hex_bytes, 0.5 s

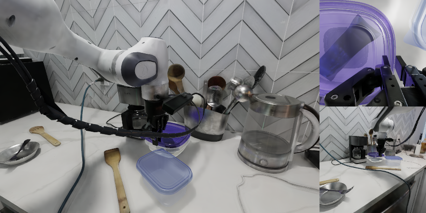R -18 323 491, 0 100 -1, -55 -1 -84, 16. Camera 400, -1 36 93, 100 3 0

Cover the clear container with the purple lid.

7F67ED8537DF803809FF6
